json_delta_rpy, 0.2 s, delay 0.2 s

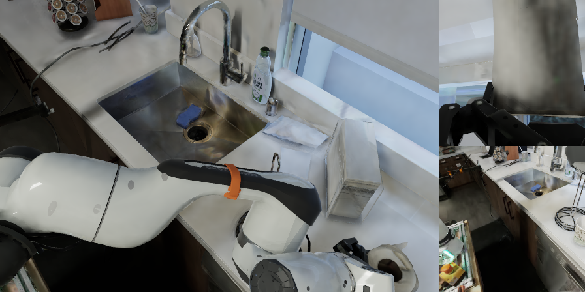R 667 -515 253, 74 -27 -62, 34 94 -1, 88. Camera 259 -501 932, 42 50 -76, 76 -65 0

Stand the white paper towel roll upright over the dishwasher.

{"arm": {"position": {"x": 0.4, "y": 0.2, "z": 0.0}}}
